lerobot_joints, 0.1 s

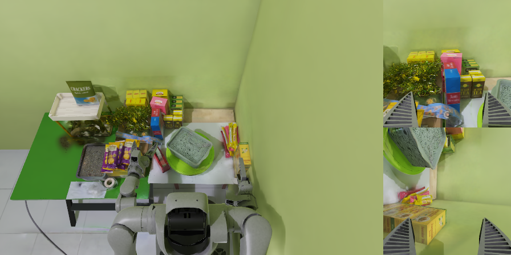R joints -144 17 14 -168 -81 19 3, 294 -254 308, 94 1 -34, 34 2 94, 119. L joints 93 4 -14 -158 -10 45 -9, 462 266 263, 94 -7 -34, -8 -100 -2, 119. Camera -127 -32 1422, 51 2 -86, 1 -100 -2
{"right_j1.pos": -144.2, "right_j2.pos": 16.6, "right_j3.pos": 14.4, "right_j4.pos": -167.9, "right_j5.pos": -80.7, "right_j6.pos": 19.4, "right_j7.pos": 2.5, "right_grip.pos": 99, "left_j1.pos": 92.8, "left_j2.pos": 4.0, "left_j3.pos": -14.4, "left_j4.pos": -157.8, "left_j5.pos": -9.7, "left_j6.pos": 45.3, "left_j7.pos": -9.3, "left_grip.pos": 99}

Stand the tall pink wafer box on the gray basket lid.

{"right_j1.pos": -144.2, "right_j2.pos": 16.6, "right_j3.pos": 14.4, "right_j4.pos": -167.9, "right_j5.pos": -80.7, "right_j6.pos": 19.4, "right_j7.pos": 2.5, "right_grip.pos": 99, "left_j1.pos": 85.7, "left_j2.pos": 6.1, "left_j3.pos": -15.2, "left_j4.pos": -153.3, "left_j5.pos": -11.0, "left_j6.pos": 47.3, "left_j7.pos": -11.3, "left_grip.pos": 99}
